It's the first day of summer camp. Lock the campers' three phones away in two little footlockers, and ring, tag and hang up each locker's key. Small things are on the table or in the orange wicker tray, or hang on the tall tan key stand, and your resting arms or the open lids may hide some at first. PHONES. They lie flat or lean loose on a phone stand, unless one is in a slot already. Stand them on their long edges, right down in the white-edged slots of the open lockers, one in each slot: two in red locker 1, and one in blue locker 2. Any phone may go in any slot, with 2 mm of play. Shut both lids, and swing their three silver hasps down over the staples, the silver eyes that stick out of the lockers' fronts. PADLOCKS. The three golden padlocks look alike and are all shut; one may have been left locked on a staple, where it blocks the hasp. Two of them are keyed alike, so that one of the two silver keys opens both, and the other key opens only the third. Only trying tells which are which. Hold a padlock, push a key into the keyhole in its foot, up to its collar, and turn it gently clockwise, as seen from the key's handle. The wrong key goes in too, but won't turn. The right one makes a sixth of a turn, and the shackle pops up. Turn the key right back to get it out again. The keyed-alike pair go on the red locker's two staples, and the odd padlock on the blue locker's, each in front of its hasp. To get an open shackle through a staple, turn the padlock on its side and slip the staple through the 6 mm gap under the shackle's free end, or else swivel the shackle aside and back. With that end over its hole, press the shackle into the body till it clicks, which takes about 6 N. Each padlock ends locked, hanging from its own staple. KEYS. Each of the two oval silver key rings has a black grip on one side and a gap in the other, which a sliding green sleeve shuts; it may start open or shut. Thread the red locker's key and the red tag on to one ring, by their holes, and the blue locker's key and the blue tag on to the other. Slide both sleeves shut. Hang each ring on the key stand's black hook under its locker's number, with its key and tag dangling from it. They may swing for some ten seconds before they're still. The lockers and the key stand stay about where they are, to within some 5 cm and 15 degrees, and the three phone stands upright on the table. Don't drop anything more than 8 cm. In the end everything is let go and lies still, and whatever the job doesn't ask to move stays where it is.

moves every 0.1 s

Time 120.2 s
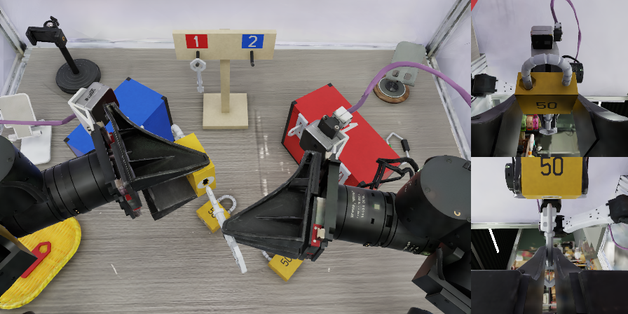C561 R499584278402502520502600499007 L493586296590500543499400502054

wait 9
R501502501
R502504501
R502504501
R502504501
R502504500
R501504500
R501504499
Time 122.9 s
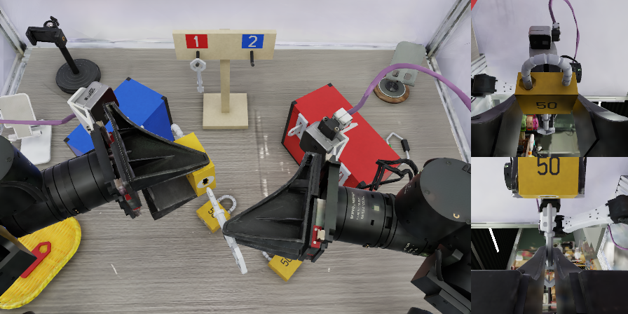C561 R499585278402501520501600500007 L493586296590500543499400501054

hold
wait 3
L501500497501501500490
L503500495501502500490
L504500492501503500490
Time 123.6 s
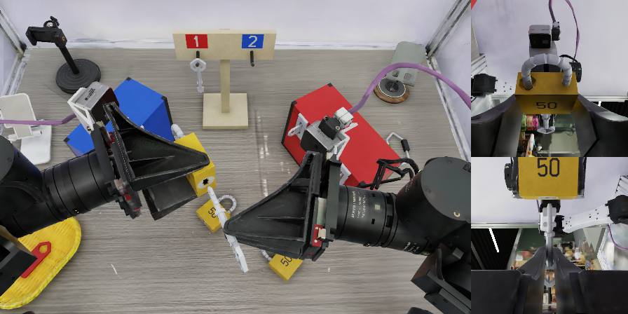C561 R499585278402501520501600500007 L493586295591500542499400501054

L506500490501504500490
L505500492501503500490
L504500493501503500490
L504500493501503500490
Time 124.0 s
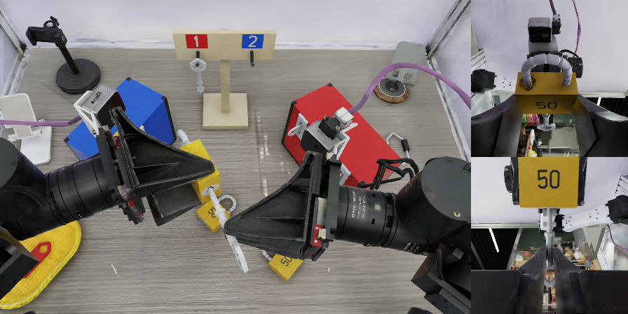C561 R499585278402501520501600500007 L494586293592500540499400501054

L504500493
L505500491501503500490
L506500490501504500490
L504500492501503500490
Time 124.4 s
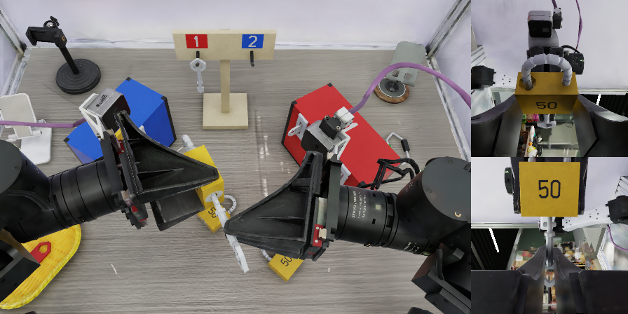C561 R499585278402501520501600500007 L496586292593500538499400501054

L504500492501503500490
L504500492501503500490
L504500492501503500490
L505500491501504500490
